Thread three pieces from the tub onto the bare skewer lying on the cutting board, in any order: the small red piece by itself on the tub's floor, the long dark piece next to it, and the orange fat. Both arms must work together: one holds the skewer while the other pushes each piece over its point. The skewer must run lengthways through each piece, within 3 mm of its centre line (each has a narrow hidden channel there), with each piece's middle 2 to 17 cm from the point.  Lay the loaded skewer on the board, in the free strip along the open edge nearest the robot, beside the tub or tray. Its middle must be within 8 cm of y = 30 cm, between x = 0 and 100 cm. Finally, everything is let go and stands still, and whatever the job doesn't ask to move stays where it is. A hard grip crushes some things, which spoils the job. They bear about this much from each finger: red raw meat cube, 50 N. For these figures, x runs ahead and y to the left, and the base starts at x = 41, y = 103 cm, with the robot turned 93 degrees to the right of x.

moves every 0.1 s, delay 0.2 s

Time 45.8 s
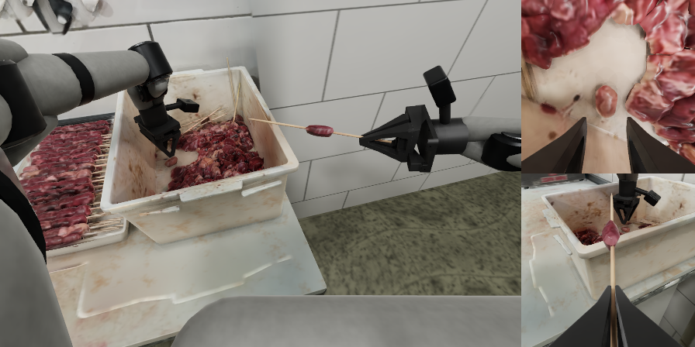C546 R542571337406523523524500597003e619519252 L440611376501600499571499430032e438529298

hold
hold
hold
hold
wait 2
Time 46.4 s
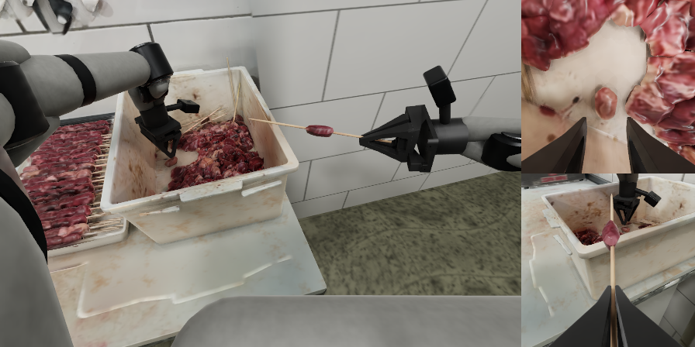C546 R542571337406523523524500597003e619519252 L440612376501600499571499430032e438530298

L499506500
L498511500
L498515499500501500500
L499513500
L500509500
L499507501
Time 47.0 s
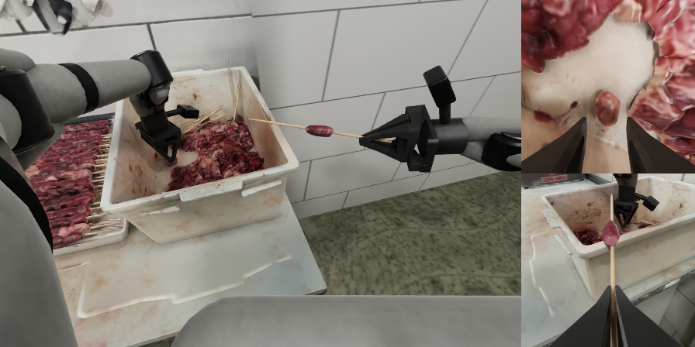C546 R542571337406523523524500597003e619519252 L439616375501600499572499430032e438531298

L500506501
L500506501
L500505501
L500504501
